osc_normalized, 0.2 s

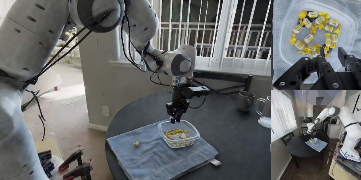R 627 -15 113, -16 -9 -98, -99 0 17, 29. Camera 62 -502 602, 51 75 -42, 82 -57 0

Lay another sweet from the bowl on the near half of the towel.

[-0.005, -0.001, -0.019, 0.002, 0.007, -0.001, 0.30]
